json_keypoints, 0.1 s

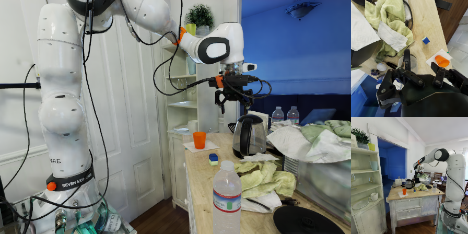R 294 550 236, -2 20 -98, -98 -18 -1, 88. Camera 615 -129 385, -69 70 -21, 72 69 -5
{"arm": {"points": [297.1, 525.8, 353.3, 347.1, 559.4, 236.4, 241.2, 540.4, 235.2]}}

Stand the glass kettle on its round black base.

{"arm": {"points": [314.7, 538.4, 357.4, 362.6, 572.8, 239.9, 257.0, 552.2, 240.0]}}
